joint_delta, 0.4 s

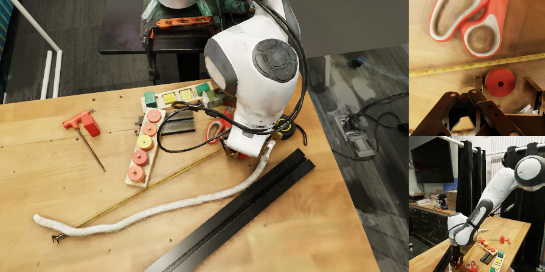R joints -2 41 22 -108 -23 144 12, 590 207 16, -2 0 -100, -36 93 1, 48. Camera 864 103 642, -45 0 -89, -2 100 1

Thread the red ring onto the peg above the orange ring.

R509497491495494512511500
